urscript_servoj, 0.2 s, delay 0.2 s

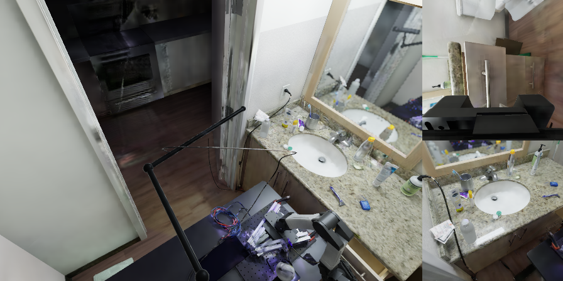R joints -91 121 42 20 -55 29, 148 -311 -87, 82 -31 -48, -49 5 -87, 30. Camera -613 -234 1185, 39 58 -72, 83 -56 0
servoj([-1.5837, 2.1123, 0.7341, 0.3545, -0.9685, 0.5109])
rq_move(152)

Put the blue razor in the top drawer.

servoj([-1.6106, 1.8282, 0.7977, -0.1236, -1.0161, 0.2742])
rq_move(153)
